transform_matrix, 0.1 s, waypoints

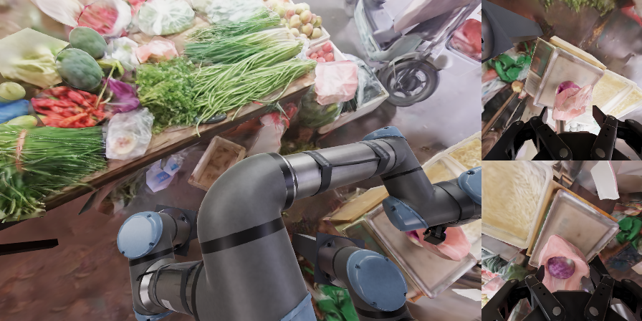R 107 -695 66, 13 36 -92, -94 35 0, 88. L 168 -525 110, -15 -40 -91, 93 -36 1, 87. Camera 89 5 766, 27 11 -96, 16 -98 -6
right matrix: -0.327 -0.936 0.132 0.107 -0.864 0.353 0.358 -0.695 -0.382 0.003 -0.924 0.066; gripper: 0.088
left matrix: 0.327 0.934 -0.148 0.168 0.845 -0.358 -0.397 -0.525 -0.424 0.005 -0.906 0.110; gripper: 0.087

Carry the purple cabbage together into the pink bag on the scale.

right matrix: -0.323 -0.938 0.125 0.107 -0.870 0.347 0.350 -0.696 -0.371 0.005 -0.928 0.068; gripper: 0.087
left matrix: 0.318 0.936 -0.148 0.169 0.850 -0.351 -0.393 -0.524 -0.420 -0.001 -0.907 0.111
